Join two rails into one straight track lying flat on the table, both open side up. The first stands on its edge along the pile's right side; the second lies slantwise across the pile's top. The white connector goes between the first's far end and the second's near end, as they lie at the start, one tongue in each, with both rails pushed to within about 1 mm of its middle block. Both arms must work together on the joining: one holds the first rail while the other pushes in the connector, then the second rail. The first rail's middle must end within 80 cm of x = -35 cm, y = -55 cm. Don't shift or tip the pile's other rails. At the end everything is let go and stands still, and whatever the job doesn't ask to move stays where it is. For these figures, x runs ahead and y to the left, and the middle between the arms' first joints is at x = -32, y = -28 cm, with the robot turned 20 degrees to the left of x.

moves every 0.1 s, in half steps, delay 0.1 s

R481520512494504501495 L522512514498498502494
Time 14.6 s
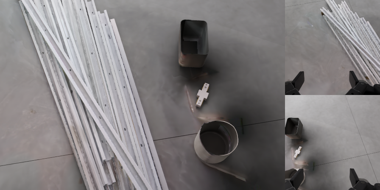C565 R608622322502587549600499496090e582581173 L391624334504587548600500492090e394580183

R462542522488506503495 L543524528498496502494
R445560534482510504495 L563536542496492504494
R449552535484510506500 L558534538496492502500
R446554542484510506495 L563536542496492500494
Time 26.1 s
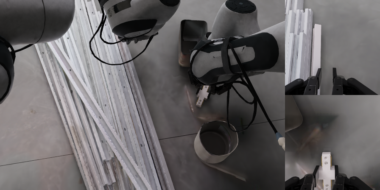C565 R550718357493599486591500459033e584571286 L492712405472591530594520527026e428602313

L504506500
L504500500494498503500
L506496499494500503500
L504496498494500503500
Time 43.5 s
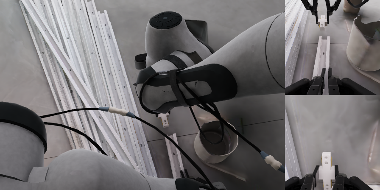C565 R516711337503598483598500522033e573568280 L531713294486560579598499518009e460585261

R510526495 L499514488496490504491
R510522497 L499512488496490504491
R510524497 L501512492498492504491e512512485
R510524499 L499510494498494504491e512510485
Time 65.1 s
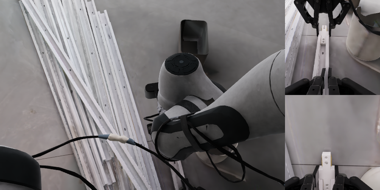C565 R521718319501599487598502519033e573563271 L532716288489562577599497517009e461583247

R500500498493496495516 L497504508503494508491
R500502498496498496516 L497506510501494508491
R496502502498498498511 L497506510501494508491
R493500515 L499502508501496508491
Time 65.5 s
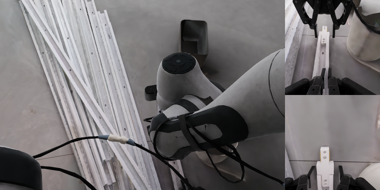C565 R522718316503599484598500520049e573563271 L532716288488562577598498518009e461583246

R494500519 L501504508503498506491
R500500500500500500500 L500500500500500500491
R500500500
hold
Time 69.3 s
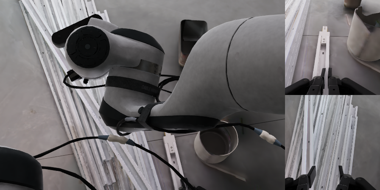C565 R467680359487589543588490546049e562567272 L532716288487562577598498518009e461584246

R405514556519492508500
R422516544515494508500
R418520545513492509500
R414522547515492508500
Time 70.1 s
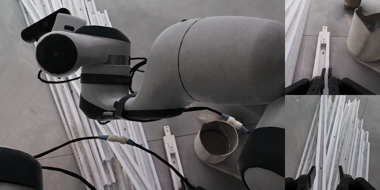C565 R447680370481581555584485552049e550578279 L532716288487562577598498518009e461584246

R458558522505496508500
R474554517503498506500
R481550514503500506500
R485546510503500506500
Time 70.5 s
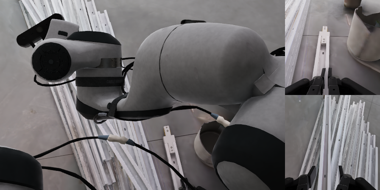C565 R442687372480580556583484553049e546584282 L532716288487562577598498518009e461584246

R485540508503500508500
R484532506503498508500
R486530505503498506500
R486532505503500506500
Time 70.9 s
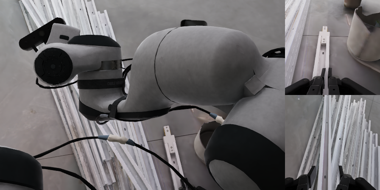C565 R442690373480580557583484553049e544586283 L532716288487562577598498518009e461584246

R486534505501500506500
R486538503501500506500
R486534503501498506500
R486528505501498506500
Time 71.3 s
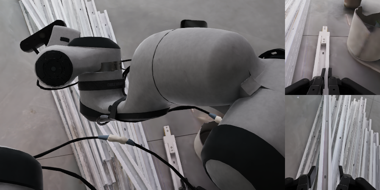C565 R442692373480580557583484553049e544587283 L532716288487562577598498518009e461584246

R486522505503498506500
R486518505503498506500
R488518503503500506500
R488518503501500506500
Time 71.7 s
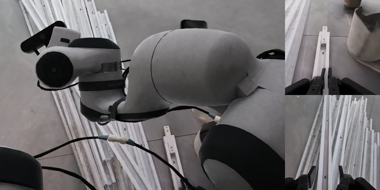C565 R442693373480580557583483553049e543588284 L532716288487562577598498518009e461584246

R490518503
R492514503
R494506503
hold
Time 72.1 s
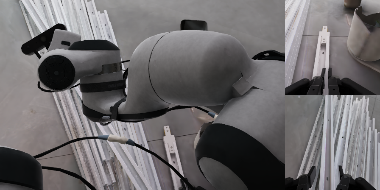C565 R440696373478579557583485553049e542589284 L532716288487562577598498518009e461584246

R500496500
R502494500
R504496498
R504498498
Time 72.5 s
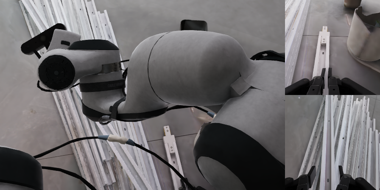C565 R440696374478579557584485553049e542590285 L532716288487562577598498518009e461584246

R504498498
R504498498
R504498498
R504498498
R504498498
R506502495
R507504491
R509508489500498500500
R513512487
R514514484
R515514486
R515514488
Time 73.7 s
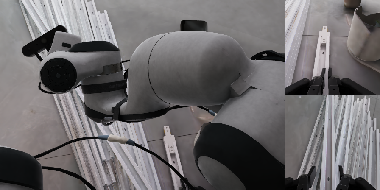C565 R440697373477579557583485554049e542590285 L532716288487562577598498518009e461584246

R513512491
R511512491
R509514493
R507514493
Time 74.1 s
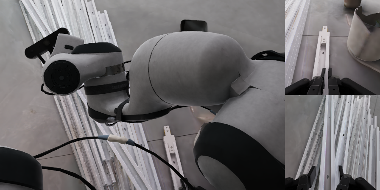C565 R441699372477579557583486554049e542590285 L532716288487562577598498518009e461584246

R507516493
R505518493
R503518494
R503518494
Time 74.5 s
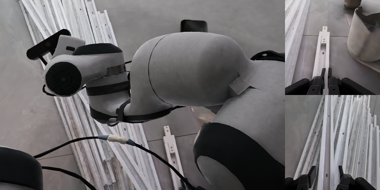C565 R442700372477579557583485553049e542590285 L532716288487562577598498518009e461584246

R502520496
R502520496
R502520496
R502518496
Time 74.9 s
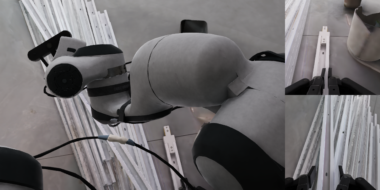C565 R442701372477579557583485553049e542590285 L532716288487562577598498518009e461584246

R500514496
R500512496
R500510496
R500510496
R500510498
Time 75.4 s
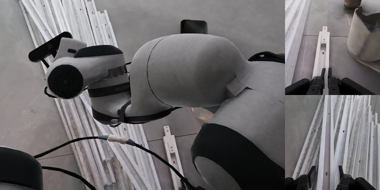C565 R442702372477579557583485554049e541591285 L532716288487562577598498518009e461584246

R500508498
hold
hold
hold
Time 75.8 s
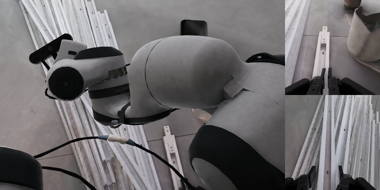C565 R442703371477579557583485554049e541591285 L532716288487562577598498518009e461584246

hold
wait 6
R500496502500500500460
R500496502500500500460
R500496502500500500460
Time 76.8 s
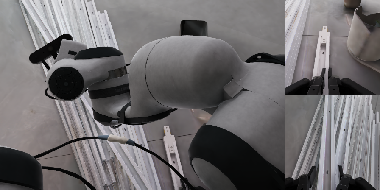C565 R442703371477579557583485554041e541591285 L532716288487562577598498518009e461584246

R500498500500500500467
R500498502500500500467
R500498502500500500467
hold
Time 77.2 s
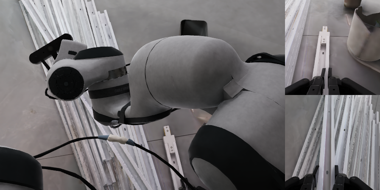C565 R442703372477579557583485554033e541591285 L532716288487562577598498518009e461584246

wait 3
R500488500
R500478500
R500468500
R500460500
R507448509
R512438519498502500490
R521432528498504500490
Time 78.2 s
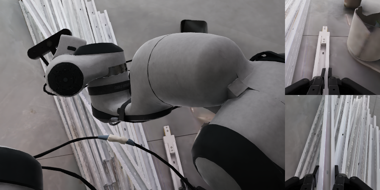C565 R442698373476578558584486553033e542590285 L532716288487562577598498518009e461584246

R526430536498506498490
R532436541498506498490
R537444544498508498490
R546462554498508500490
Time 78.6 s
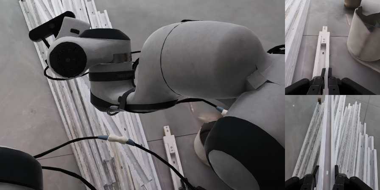C565 R445689380476577559586488550033e546587285 L532716288487562577598498518009e461584246

R553480561498510500490
R545492550496508500490
R546500554496506500490
R544504558496506502490
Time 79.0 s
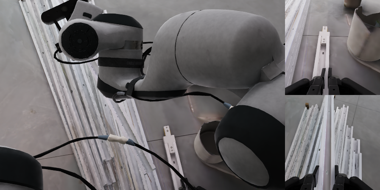C565 R454685390479577560589489545033e549586287 L532716288487562577598498518009e461584246

R538504554498506502490
R539508562498506504490
R539512568499506506490
R535514565499506506490
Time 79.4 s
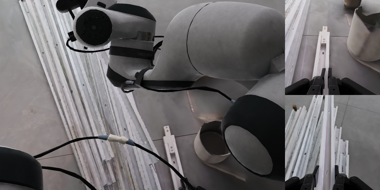C565 R462685398482577561591490540033e552586290 L532716288487562577598498518009e461584247

R537516569499506506490
R538516572498506504490
R533514567498504504490
R534512571498506504490
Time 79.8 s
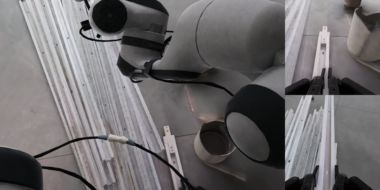C565 R470686408483577562593492535033e555589293 L532716288487562577598498518009e461584247

R536512575499506506490
R533512569501506506490
R536512573501506506490
R538514574501506506490
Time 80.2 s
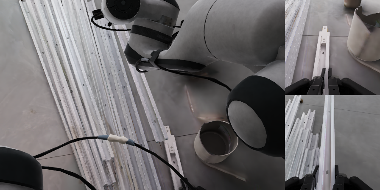C565 R478687418485576563595494530033e557592297 L532716288487562577598498518009e461584247

R533514569499504506490
R534512575501506506490
R536514577501506506490
R530512571501506506490
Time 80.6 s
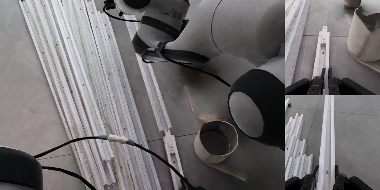C565 R487688427487576564597496525033e559596301 L532716288487562577598498518009e461584247

R534518573499506506490
R536524577499506506490
R524522560499504506490
R520536554
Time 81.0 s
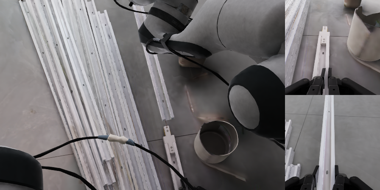C565 R494689437488575565598498520033e562602304 L532716288487562577598498518009e461584247

R515550547498502504490
R504568536
R497584526
R490588519
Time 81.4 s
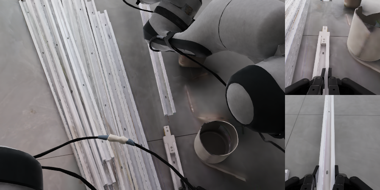C565 R499696443489575565598499518033e563610308 L532716288487562577598498518009e461584247

R486582516
R486560516
R485546514
R485534514
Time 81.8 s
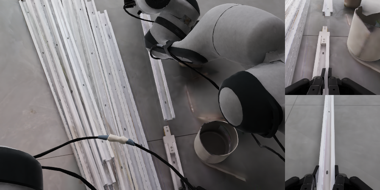C565 R499708443488576564598500518033e562618310 L532716288487562577598498518009e461584247

R485522512
R485522510
R487522507
R487522507
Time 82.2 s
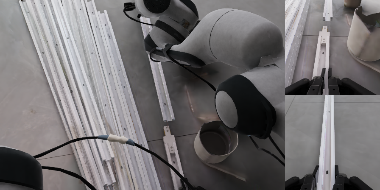C565 R499712444488576564598500518033e561622310 L532716288487562577598498518009e461584247

R487522507
R487520507
R487518507
R489516507
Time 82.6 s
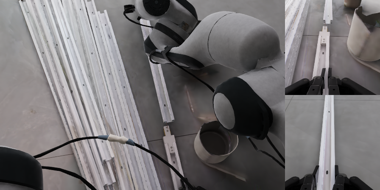C565 R499714444488576564598500518033e561624310 L532716288487562577598498518009e461584247

R489516507
R489514507
R489512507
R486508505
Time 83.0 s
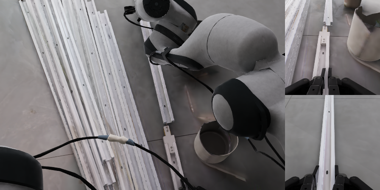C565 R499716444488576564598500518033e561626311 L532716288487562577598498518009e461584247

R486506505
R488506505
R488504505
R490506505
